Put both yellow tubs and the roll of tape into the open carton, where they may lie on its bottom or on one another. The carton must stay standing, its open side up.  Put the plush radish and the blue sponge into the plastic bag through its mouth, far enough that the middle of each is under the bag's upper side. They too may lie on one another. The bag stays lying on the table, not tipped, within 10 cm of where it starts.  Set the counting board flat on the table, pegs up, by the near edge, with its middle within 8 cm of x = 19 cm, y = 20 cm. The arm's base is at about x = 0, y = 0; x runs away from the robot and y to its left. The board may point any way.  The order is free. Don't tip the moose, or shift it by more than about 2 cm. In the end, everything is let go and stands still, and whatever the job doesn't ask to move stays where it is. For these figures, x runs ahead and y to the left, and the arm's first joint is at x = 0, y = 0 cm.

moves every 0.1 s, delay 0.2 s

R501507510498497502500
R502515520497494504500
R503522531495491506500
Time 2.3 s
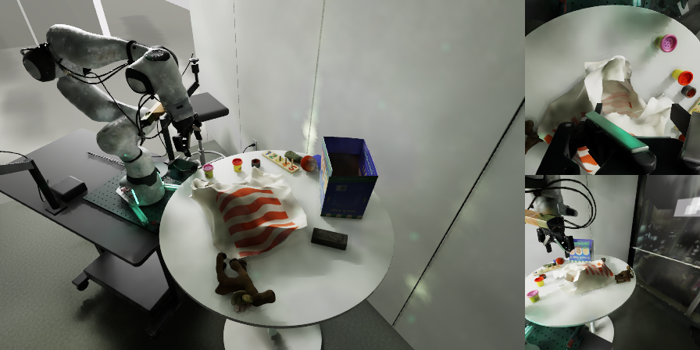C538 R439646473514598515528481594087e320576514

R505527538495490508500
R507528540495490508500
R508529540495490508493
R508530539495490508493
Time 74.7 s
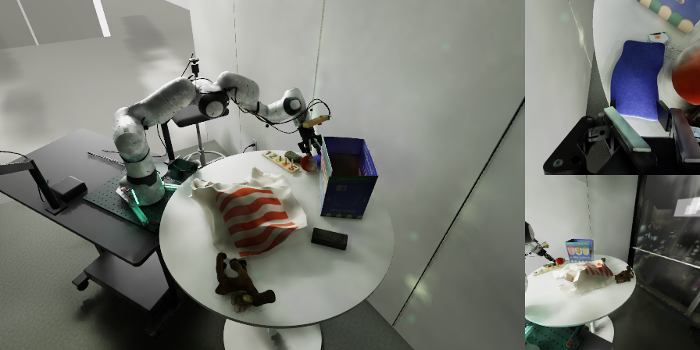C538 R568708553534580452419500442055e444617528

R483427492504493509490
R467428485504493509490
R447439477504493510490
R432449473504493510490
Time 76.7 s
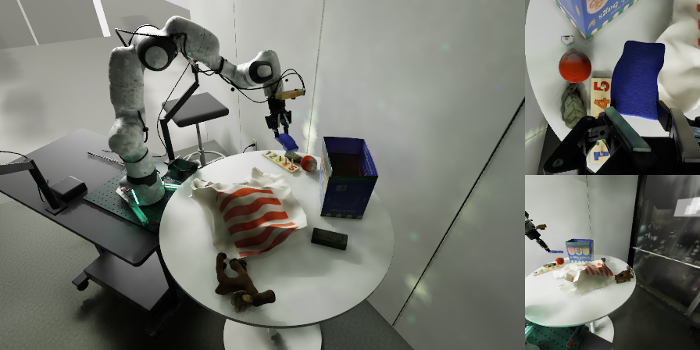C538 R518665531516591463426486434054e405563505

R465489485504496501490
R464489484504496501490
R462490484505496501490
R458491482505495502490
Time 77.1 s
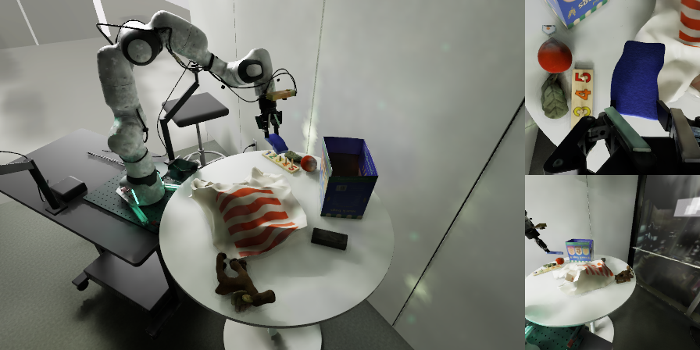C538 R508663527513592464427485433054e395559503

R466492484505495500490
R466491482504496500490
R464492481505496501490
R460493479505496502490
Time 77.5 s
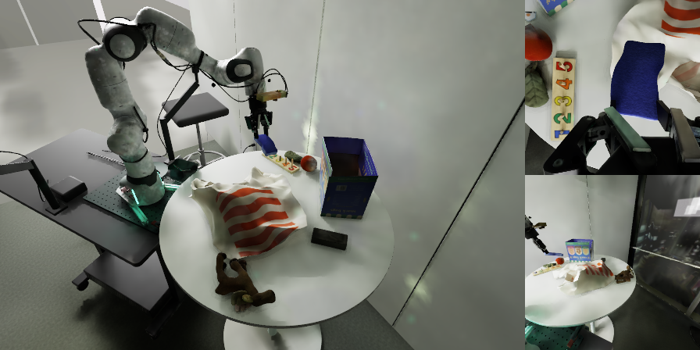C538 R497662522510594467428484432054e385557501

R468493482505496501490
R466493481504496501490
R463494481505496501490
R459495479505497502490
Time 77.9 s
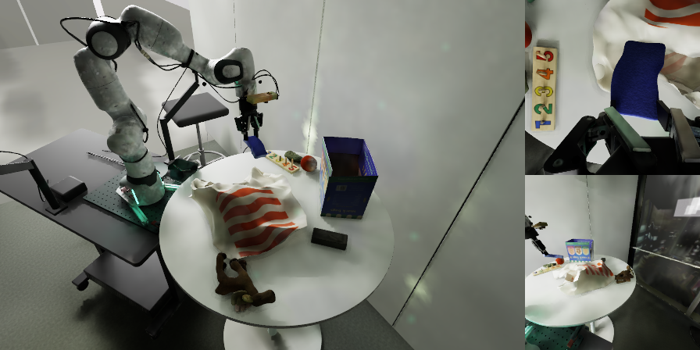C538 R486661517507595469430483431054e374555500

R466494482504497502490
R464494481504497502490
R461495480504497503490
R457497478505497504490
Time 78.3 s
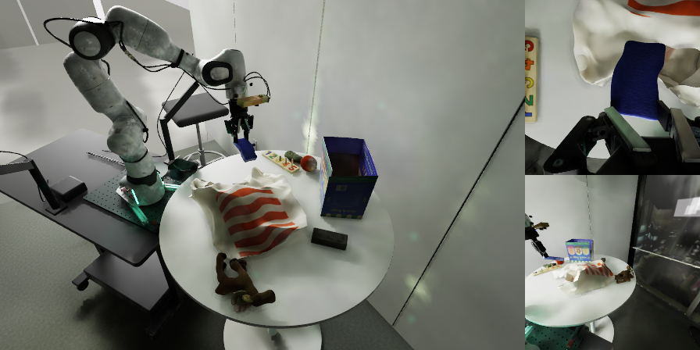C538 R476661512504596472431483430054e363556498

R464497482505497504490
R464498482505497504490
R462500481506497505490
R459502479507497506490
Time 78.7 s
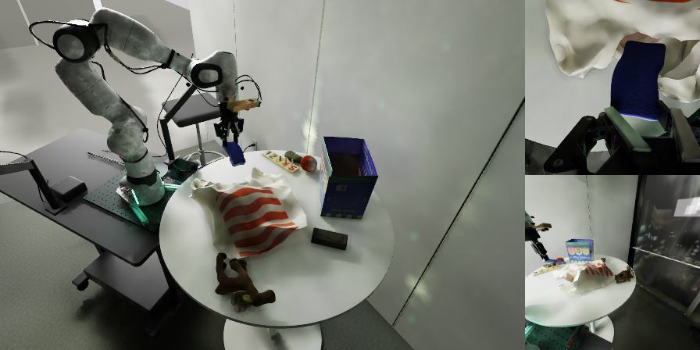C538 R465661505499597474432481430054e353557495

R467501483506497505490
R470506481508497507490
R471512479509497510490
R476513480509497510490
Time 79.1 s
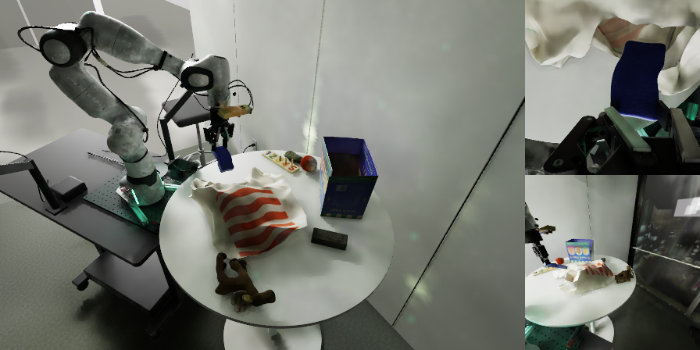C538 R454663499492597478433478429054e347559493

R490519479507498507490
R503524480504498504490
R514529479501498501490
R522534476498497498490e536490501
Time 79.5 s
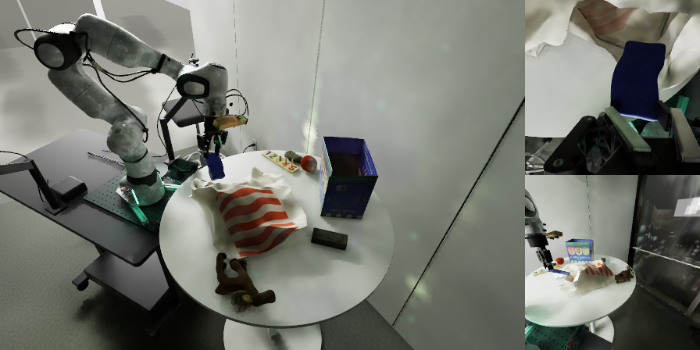C538 R447669493483597484436476427054e347559492

R527536472495497495490e539490502
R529536471493496494490
R530535471492497492490
R530534471491497490490
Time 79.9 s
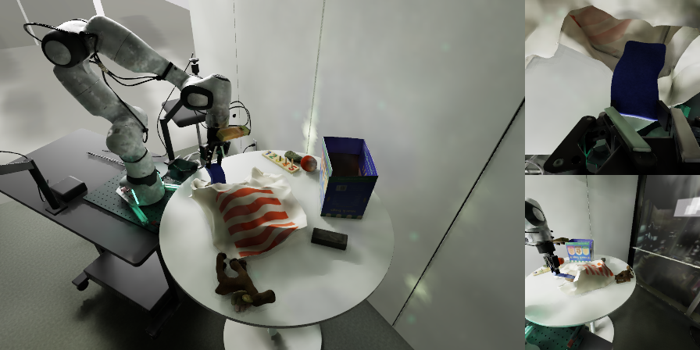C538 R452678486484597480436475427054e355557493

R530534470490497487490
R528533471490497485490
R521524480494497489490
R519522485494498488490
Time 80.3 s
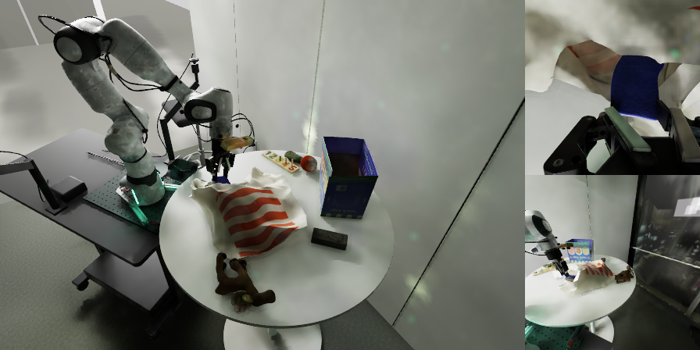C538 R459688477495595469435473429054e364556494

R520519487493498487490
R519517489494498487490
R515518492496498488490
R514516493497498489490
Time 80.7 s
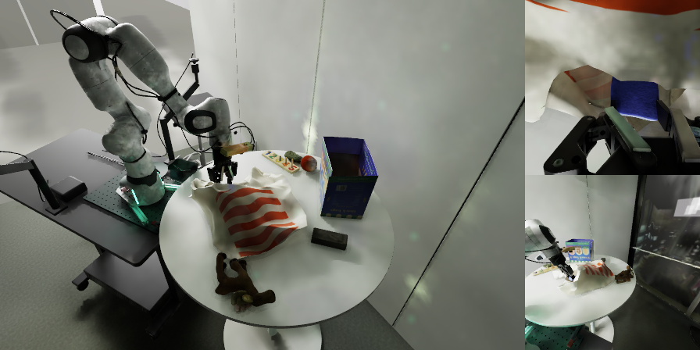C538 R463694472505592461433474430054e371555495

R513514494498498490490
R512511496500498491490
R511510497501498492490
R511508497501498492490
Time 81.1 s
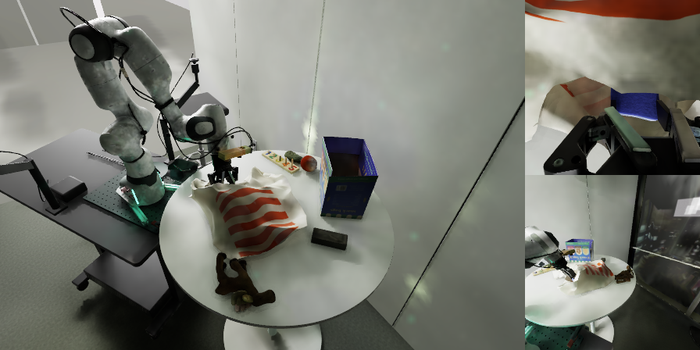C538 R465698469513589456432476431054e376555495

R510507499501498493490
R510506499502498494490
R511506500502497494490
R511504501502497495490
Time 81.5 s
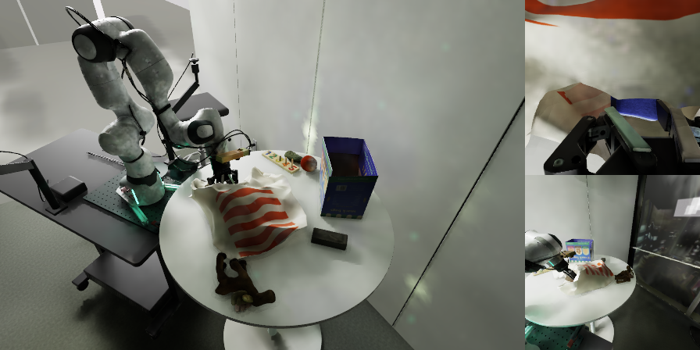C538 R465700467518587455431479431054e378555495

R510503502503498496490
R510502503503498498490
R510501504503498498490
R510501504503498498519
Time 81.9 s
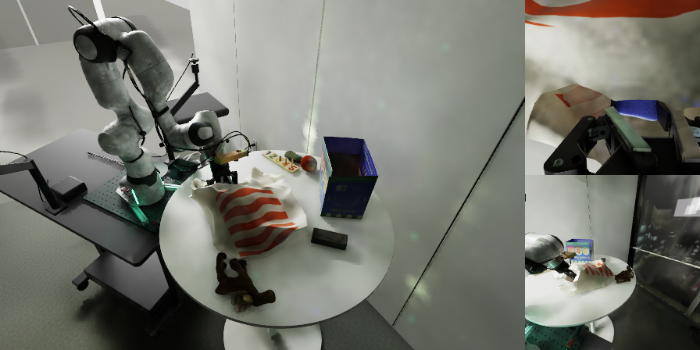C538 R466701466521587455430481431054e380556494

R509501504503498498519
R508501503502498499519
R505501502501499499513
R503501501
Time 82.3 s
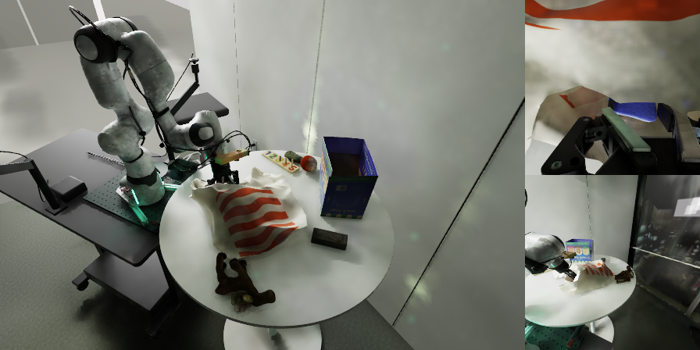C538 R468701467523587457431483430071e381556494

hold
hold
hold
hold
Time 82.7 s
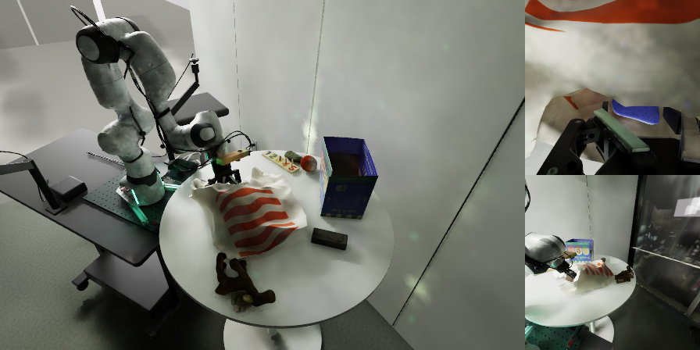C538 R468701467523587457431483429073e382556494

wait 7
R496493506501500505500
R493488512503501510500
R486477519506501516500
R479468522508500520500
R476462529509503518500
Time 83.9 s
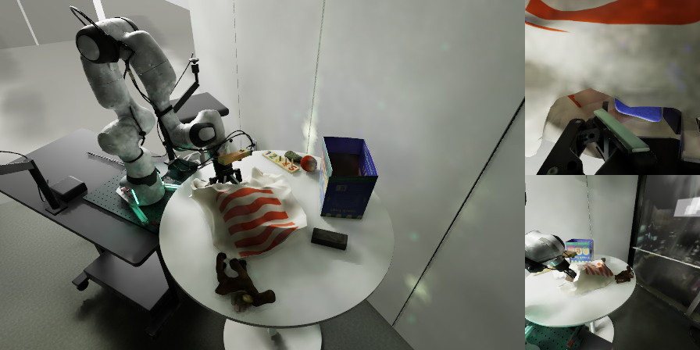C538 R468700469516590460431482430073e379556494

R476459534511506514500
R489464538510509508500
R501471539509511504500
R510477539508513502500
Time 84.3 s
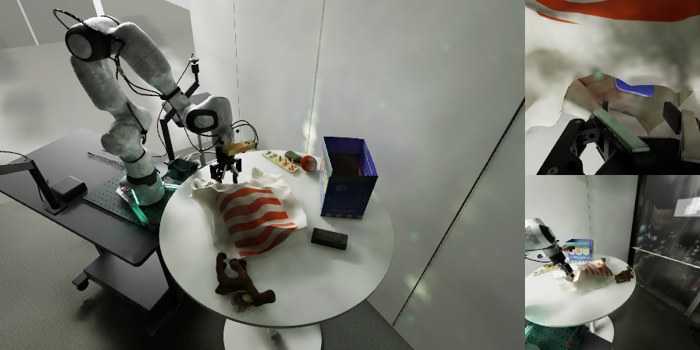C538 R466688479503595469427480434073e369555496

R516483540507513501492
R521487541506514501492
R524490542505514502494
R517496533504510504500
